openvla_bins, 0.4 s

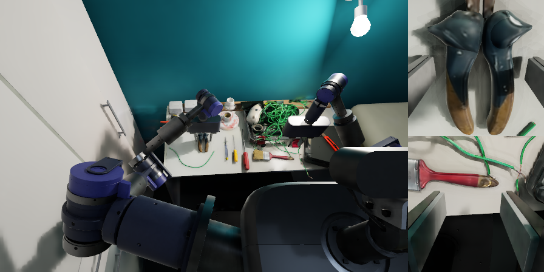R 405 35 968, 0 56 83, 100 0 0, 40. L -4 14 1107, 0 56 83, 100 0 0, 68. Camera 943, 0 -56 -83

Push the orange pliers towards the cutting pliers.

128 128 128 128 128 128 110 128 113 107 128 128 128 207
